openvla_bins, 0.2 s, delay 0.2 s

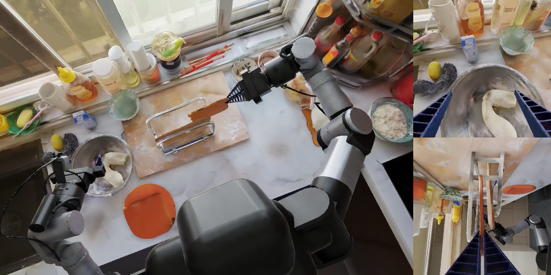R 72 -127 906, -81 42 41, 39 90 -17, 6. L -424 76 910, -10 -62 78, 99 -15 1, 103. Camera 1065, 0 -24 -97

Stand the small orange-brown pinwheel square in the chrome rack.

121 131 129 127 126 128 0 128 128 128 128 128 128 255
